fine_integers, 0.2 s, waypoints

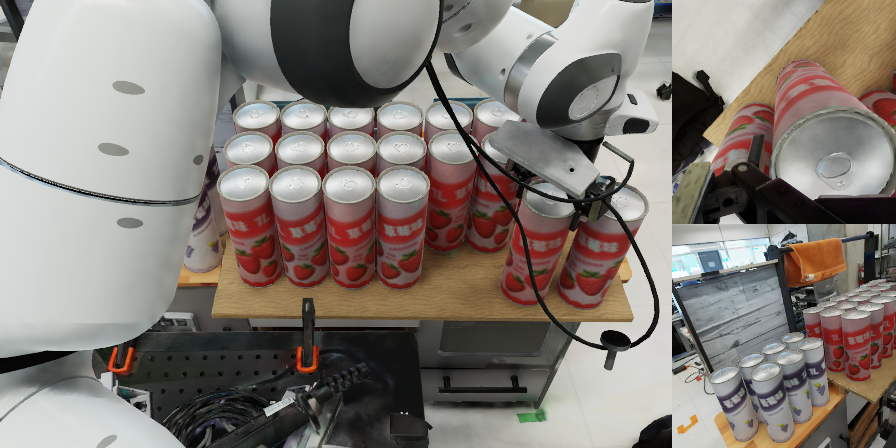R 482 -464 249, -1 0 -100, 70 71 -1, 88. Camera -131 -209 908, 66 6 -75, 5 -100 -4
48241,-46399,24939,-11910,-28934,17,8841

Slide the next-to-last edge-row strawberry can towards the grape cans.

48513,-46646,25074,-11822,-29093,-3,8880
